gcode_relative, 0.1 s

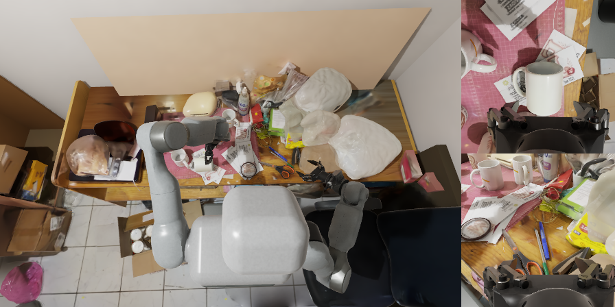R 374 -355 128, 59 51 -63, 65 -76 -1, 89. L 432 157 154, -11 26 -96, -99 -3 11, 88. Camera 14 16 1320, 35 1 -94, -2 -100 -2

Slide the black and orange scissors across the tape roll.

T1 G91 G1 X5.1 Y18.4 Z-15.4 A-1.4 B1.6 C3.8 S89.4
T2 G91 G1 X0.0 Y0.0 Z0.0 A0.0 B0.0 C0.0 S89.4
